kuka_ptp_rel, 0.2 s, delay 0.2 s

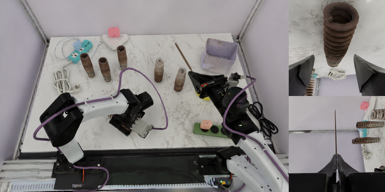R joints 21 39 31 7 0 90, 272 -154 301, 92 38 -1, -1 -1 -100, 3. L joints -54 96 60 -57 -12 69, 205 139 53, 13 17 -98, -84 55 -2, 76. Camera -184 15 936, 49 1 -87, 2 -100 -1

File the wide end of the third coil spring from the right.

R: GRIP(0.0)
L: PTP_REL {A1 3.76, A2 0.41, A3 1.85, A4 -0.43, A5 2.78, A6 -16.32}
L: GRIP(75.9)
